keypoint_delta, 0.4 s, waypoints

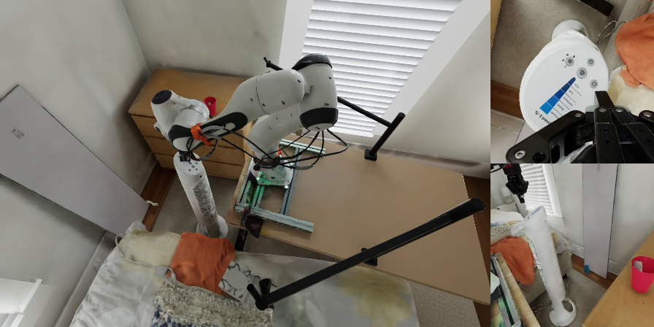R -251 821 574, 3 100 0, 17 0 -99, 0. Camera 1097, 0 83 56, 100 0 0

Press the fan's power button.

R513521500500500496498500505
